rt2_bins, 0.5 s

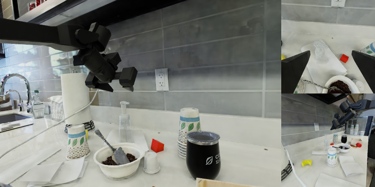R 484 151 246, 76 24 -60, 30 -95 0, 86. Camera 123 -326 284, 69 72 -10, 72 -70 -6

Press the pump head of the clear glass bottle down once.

0 137 154 114 128 129 139 0
